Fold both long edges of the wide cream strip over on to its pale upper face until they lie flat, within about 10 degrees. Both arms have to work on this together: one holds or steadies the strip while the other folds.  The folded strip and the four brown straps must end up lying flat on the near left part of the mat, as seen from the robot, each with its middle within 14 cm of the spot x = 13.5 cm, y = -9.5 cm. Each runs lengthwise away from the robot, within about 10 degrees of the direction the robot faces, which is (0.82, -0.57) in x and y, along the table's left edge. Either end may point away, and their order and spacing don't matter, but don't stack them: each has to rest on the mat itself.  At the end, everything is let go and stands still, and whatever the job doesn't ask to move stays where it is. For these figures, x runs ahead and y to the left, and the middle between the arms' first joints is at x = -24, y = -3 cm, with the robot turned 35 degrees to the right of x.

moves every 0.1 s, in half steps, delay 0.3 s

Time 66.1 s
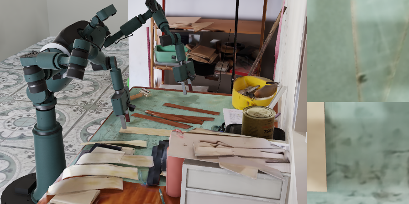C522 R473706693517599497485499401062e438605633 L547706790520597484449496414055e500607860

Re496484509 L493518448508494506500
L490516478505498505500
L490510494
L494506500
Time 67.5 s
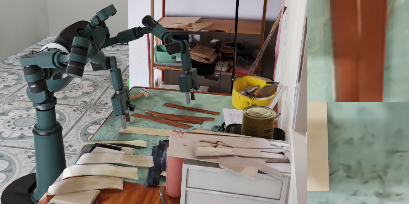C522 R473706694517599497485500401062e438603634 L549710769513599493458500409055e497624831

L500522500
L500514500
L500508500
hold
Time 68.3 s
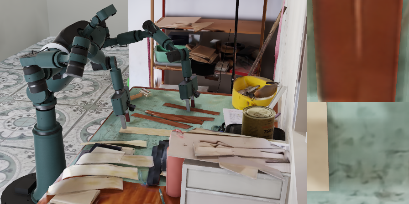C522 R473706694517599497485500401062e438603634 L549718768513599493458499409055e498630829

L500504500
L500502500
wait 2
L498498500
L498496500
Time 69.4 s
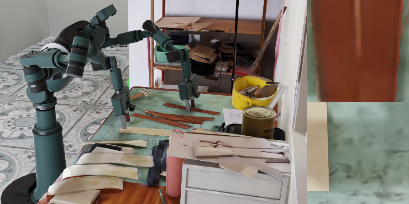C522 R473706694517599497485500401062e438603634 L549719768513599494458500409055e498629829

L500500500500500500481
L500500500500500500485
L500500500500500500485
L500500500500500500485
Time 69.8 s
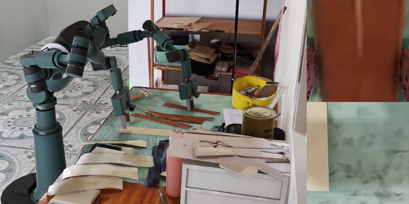C522 R473706694517599497485500401062e438603634 L549719768513599494458500409036e498629830

L498478507
L498452515
L490464560500496500490
L485484603
L482492618500496498490
L485494619500494498490
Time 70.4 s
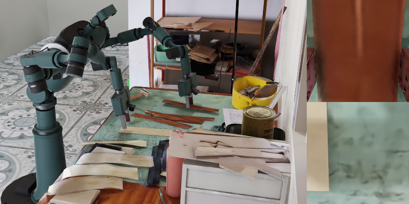C522 R473706694517599497485500401062e438603634 L547714772512599494458500409036e498624834

L480494616498496500490e506462616
L477494615498494500490e501472617
L451496599500494500490
L424496585500494500490
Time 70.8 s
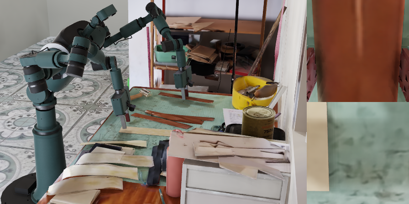C522 R473706694517599497485500401062e438603634 L543713796513599495461500408036e501609856

L406496563500496498490
L396494545500496498490
L408506535e477472531
L423518530500498500490e491490521
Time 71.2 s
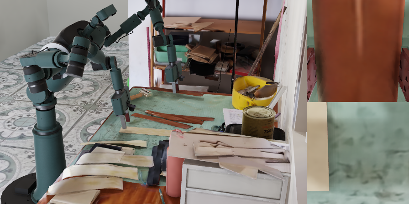C522 R473706694517599497485500401062e438603634 L530713817512599495466500406036e498601875

L458526515
L491528504
L500518500
L498504500
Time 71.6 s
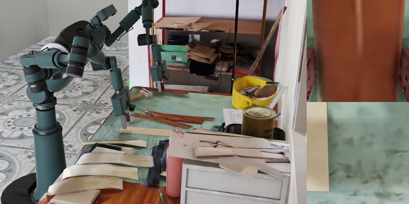C522 R473706694517599497485500401062e438603634 L512716824513599495468500405036e493595880

hold
hold
L502500500500500500514
L500500500500500500511
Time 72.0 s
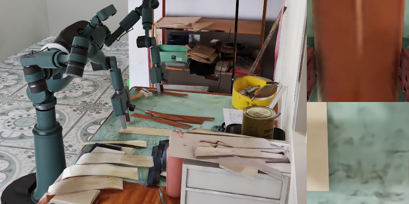C522 R473706694517599497485500401062e438603634 L511718824513599495468500405036e494596879

L500472500
L500446498
L488454451500502502500
L475470407501506504500
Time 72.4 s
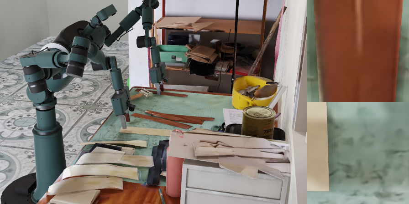C522 R473706694517599497485500401062e438603634 L511717824513599495468500405047e494595879

L466488391501508506500
L466500387503508505500
L465502385503510505500
L465502383503510505500e509540405
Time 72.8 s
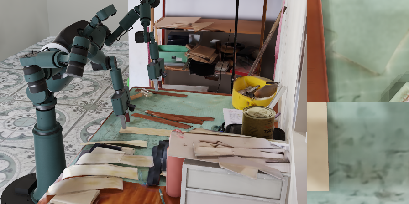C522 R473706694517599497485500401062e438603634 L508709811511599495466499406047e492593871

L463504384503508505500e506546408
L461506386503508505500
L461504384501510506500
L461504386502508508500
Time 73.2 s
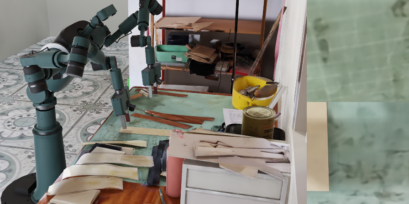C522 R473706694517599497485500401062e438603634 L501709786507600497460500408047e493599850

L463508392504508507500
L463512392503508505500
L472516422503506503500
L480520451503504503500
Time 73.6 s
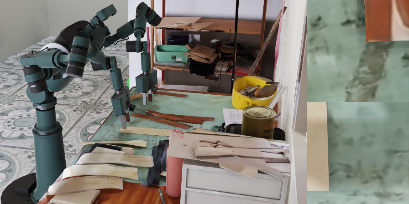C522 R473706694517599497485500401062e438603634 L494709761503600498455500411047e489608830

L490512476
L495504495
hold
hold
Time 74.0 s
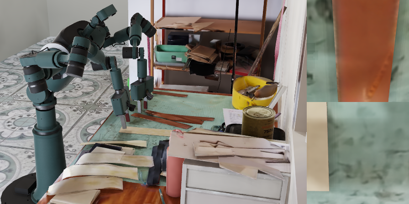C522 R473706694517599497485500401062e438603634 L489712746500600499451500413047e484618816

L502518501
L502534501498502500500
L500530500
L500522500
L500516502
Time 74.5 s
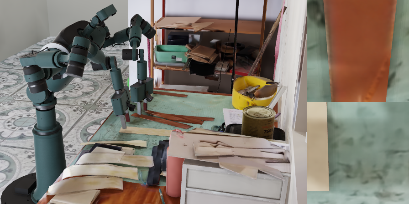C522 R473706694517599497485500401062e438603634 L488714746500600499451499413047e483620815

L500512502
L500506500
hold
hold
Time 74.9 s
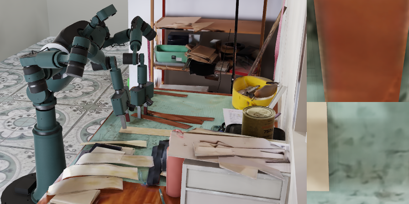C522 R473706694517599497485500401062e438603634 L489719746500600499451499413047e484622815

hold
L500500500500500498476
L500500500500500498476
L500500498500500500487
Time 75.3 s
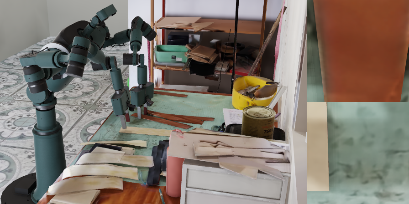C522 R473706694517599497485500401062e438603634 L489719746500600499451499413047e484622815

L500500500500500500487
L500500500500500500487
L500478500
L500458500
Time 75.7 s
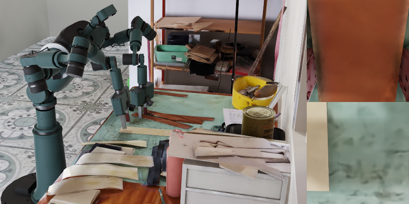C522 R473706694517599497485500401062e438603634 L489719746501600499451499413037e484622815

L502456534500492500490
L505464571500484500490
L511476592500480500490
L511492602500478500490
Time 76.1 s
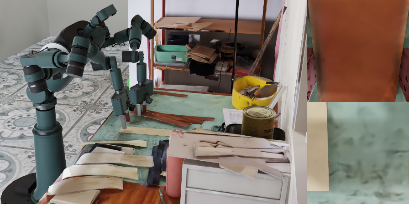C522 R473706694517599497485500401062e438603634 L488715748500600499452499413036e485619817

L513498600500478498490
L512498604500478498490
L509520570500484498490e522492556
L507540535500492500490e522518523
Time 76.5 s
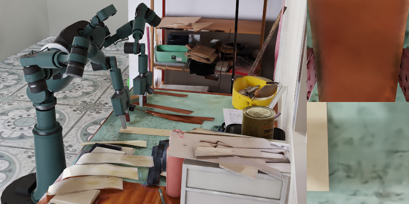C522 R473706694517599497485500401062e438603634 L489711768499600499466499406036e490607832

L500540516
L499528504
L500514500
hold
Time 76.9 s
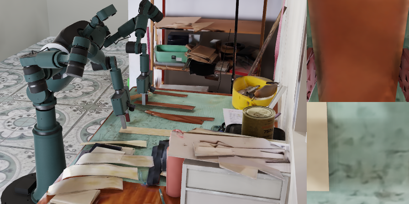C522 R473706694517599497485500401062e438603634 L491716781500600500475500403036e494604842

hold
hold
L502498500500500498514
L500498500500500500511
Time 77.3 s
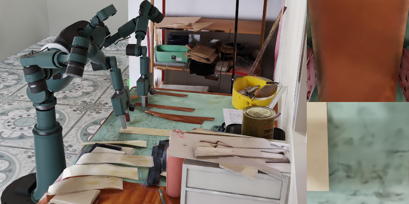C522 R473706694517599497485500401062e438603634 L491719781500600499475499403036e494606841

L503474497
L505450495500500498500
L537460460498504490500
L568478425498508484500
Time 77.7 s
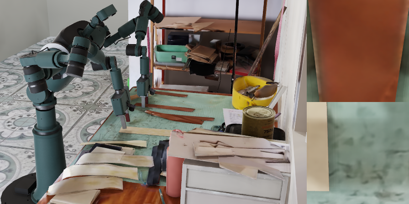C522 R473706694517599497485500401062e438603634 L491718781500600500475500403047e494606841

L577492413498506484500
L577500413498508484500e493550440
L581500412496508483500e491558440
L577502413498508484500
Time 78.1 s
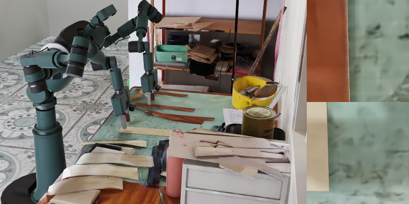C522 R473706694517599497485500401062e438603634 L501711770508600498472500404047e492606836

L574502416500508484500
L572502418498506484500
L551500440497504488500
L527504460499504494500
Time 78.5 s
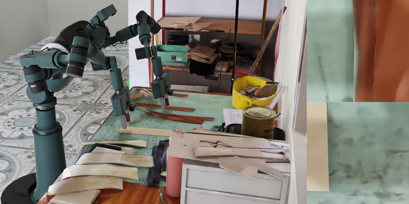C522 R473706694517599497485500401062e438603634 L519710751521598495466502406047e489618823

L516500480
L501504496
hold
hold
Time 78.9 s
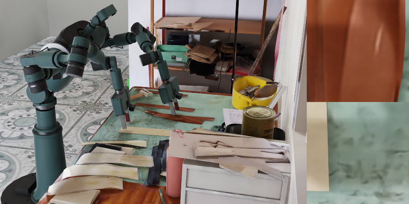C522 R473706694517599497485500401062e438603634 L529710740528596493463504407047e484629812

hold
hold
L500514500500500500516
L500530498500500500516
L500528500502500500505
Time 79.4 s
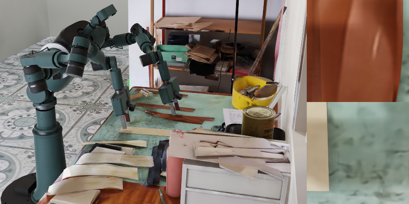C522 R473706694517599497485500401062e438603634 L529711739528596493463504407047e483630811

L498522500
L498518500
L500512500
L500506500
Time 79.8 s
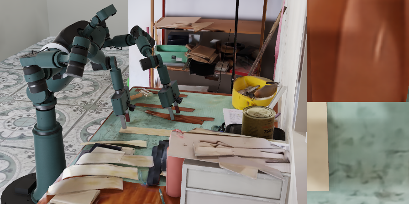C522 R473706694517599497485500401062e438603634 L529716740528596494463505407063e483633810

hold
hold
hold
L500502500
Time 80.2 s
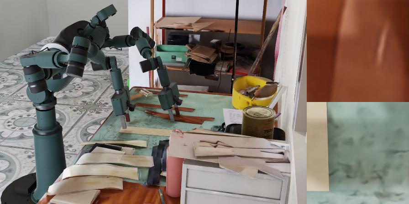C522 R473706694517599497485500401062e438603634 L529718740528596494463505407063e483634810

L500504500
L500504500
L500500500
hold
L500500500
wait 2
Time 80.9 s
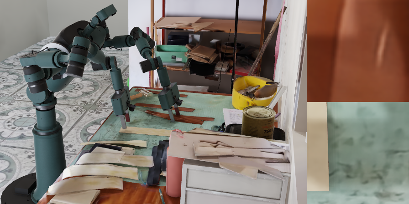C522 R473706694517599497485500401062e438603634 L529718740528596494463505407063e483634810

L500500500500500500471
L500500500500500500471
L498500500500500500484
L498500500500500500484
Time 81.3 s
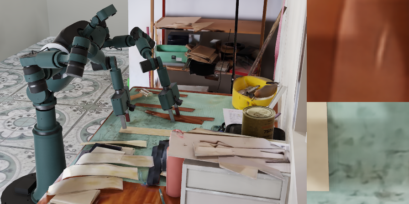C522 R473706694517599497485500401062e438603634 L529718740528596494463505407057e483634810

L500500500500500500484
L501478506
L501458512
L507468552
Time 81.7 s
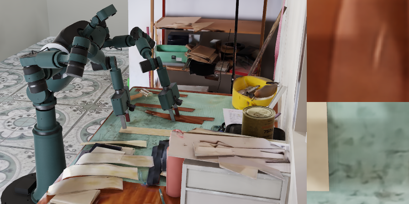C522 R473706694517599497485500401062e438603634 L529718740528596494463505407050e483633811

L513484592498498500490
L517490607
L517496611496498501490
L518496607
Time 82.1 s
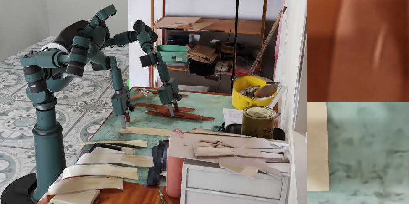C522 R473706694517599497485500401062e438603634 L529713747527596494463505407050e488625818

L517494609496498501490e535468607
L516496612e532478610
L517498609498496500490
L517506607498496500490
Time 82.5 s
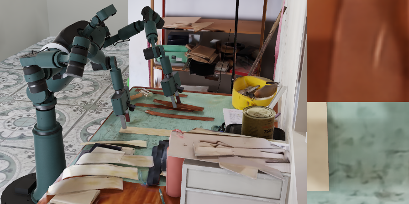C522 R473706694517599497485500401062e438603634 L532713771527596492464503407050e497612840

L518510607496496501490
L487518573
L463520542
L462516522e502502524
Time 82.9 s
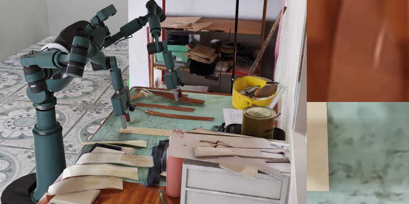C522 R473706694517599497485500401062e438603634 L535714794526596491466501406050e501608860

L476510510e504506516
L488506503
L494502501
hold
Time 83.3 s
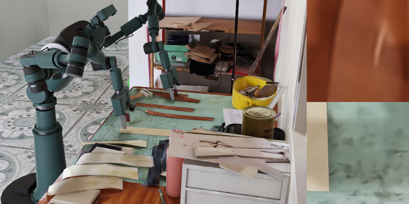C522 R473706694517599497485500401062e438603634 L530717803526596491467500406050e501608870

hold
L500498500500500500514
L500498500500500500511
L498478492
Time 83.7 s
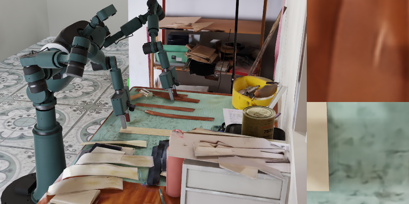C522 R473706694517599497485500401062e438603634 L529717803526596491467500406050e502608870

L498456484
L493468440501498504500
L491490397502496508500
L489498381502496510500
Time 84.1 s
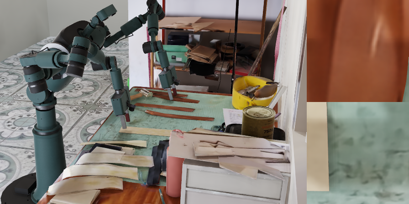C522 R473706694517599497485500401062e438603634 L529715803526596491467500406061e501607868

L487502384502496510500
L489500383502496508500
L486502380502498508500
L483506385502498508500e473568393
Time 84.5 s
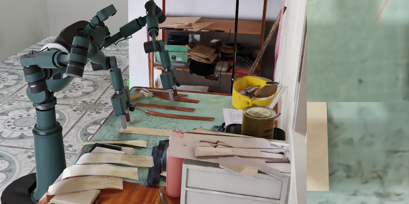C522 R473706694517599497485500401062e438603634 L528711782522597493470499405061e499610851

L483504393502496508500
L488502419501498506500
L488504445
L489506474
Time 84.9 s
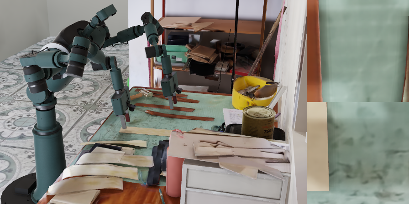C522 R473706694517599497485500401062e438603634 L527711757517598495473499404061e495621829

L496502493
hold
hold
hold
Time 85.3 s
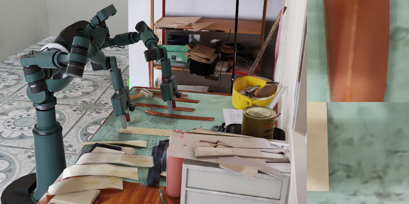C522 R473706694517599497485500401062e438603634 L525711747515599495473499404061e489629818

L498518500500498502494
L498534500500498502494
L498532500
L500524500
L500518500
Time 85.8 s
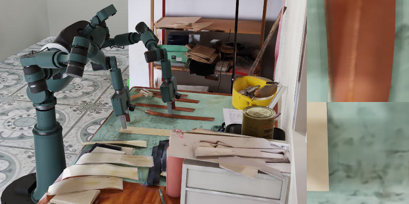C522 R473706694517599497485500401062e438603634 L524714747513599496474499404057e489630817

L500512500
L500506500
hold
hold
